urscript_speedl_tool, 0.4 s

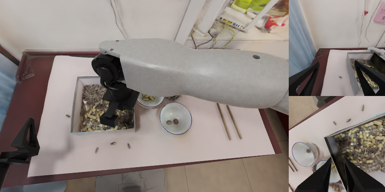R -18 458 139, 16 96 -24, -94 22 27, 32. L -296 358 61, -7 14 99, 100 0 7, 89. Camera 603, 9 92 38, 100 -10 0

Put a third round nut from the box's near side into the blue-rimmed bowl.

speedl(in_tool([0.008, 0.080, 0.109, -0.01, 0.06, 0.12]), a=5) # right
rq_move(162) # right
speedl(in_tool([0.000, 0.000, 0.000, 0.00, 0.00, 0.00]), a=5) # left
rq_move(3) # left
